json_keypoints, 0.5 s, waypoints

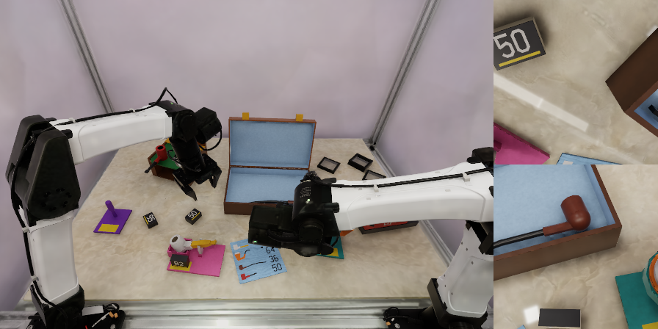R 194 -114 159, 74 -19 -64, -28 -96 -3, 76. L 299 140 141, 5 -16 -99, 62 -77 15, 58. Camera -172 28 638, 76 -1 -65, -1 -100 1
{"right": {"points": [104.3, -90.6, 235.9, 207.0, -68.1, 160.8, 180.2, -159.8, 157.6]}, "left": {"points": [293.7, 158.3, 259.2, 323.5, 109.7, 146.6, 274.9, 169.5, 134.9]}}

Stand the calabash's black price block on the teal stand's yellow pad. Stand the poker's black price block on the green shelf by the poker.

{"right": {"points": [96.1, -66.8, 166.7, 200.9, -46.4, 93.5, 173.8, -139.3, 92.9]}, "left": {"points": [338.1, 222.9, 233.8, 354.3, 162.4, 122.8, 288.2, 216.4, 116.8]}}
